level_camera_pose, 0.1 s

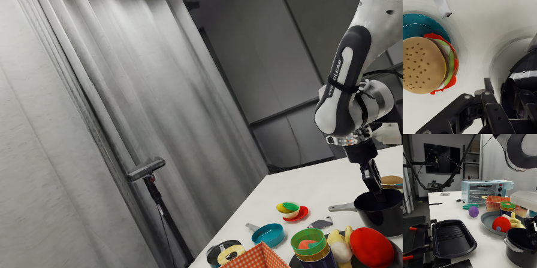R 359 407 712, -2 100 -4, -58 -4 -81, 23. Camera 471, -3 5 100, 90 43 0
R590602428498600496442496419023

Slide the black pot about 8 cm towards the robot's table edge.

R589598429498600497441496419044
